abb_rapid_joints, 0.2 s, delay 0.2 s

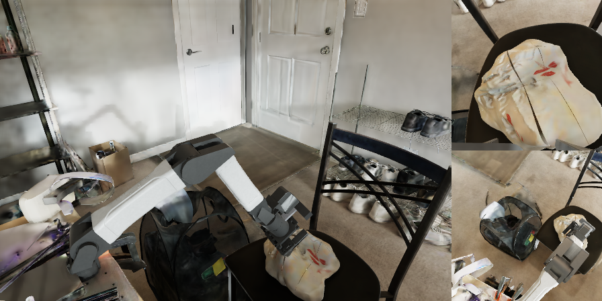R joints -16 153 93 8 -9 4, 532 -121 -143, 63 -1 -78, -23 -96 -17, 73. Camera -71 -559 564, 59 68 -44, 74 -67 -4
MoveAbsJ [-16.0,153.4,93.4,8.2,-9.3,4.3], vmax, fine, tool0;
g_MoveTo 72.7;

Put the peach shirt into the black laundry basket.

MoveAbsJ [-15.3,162.4,101.8,9.5,-8.6,5.3], vmax, fine, tool0;
g_MoveTo 74.0;
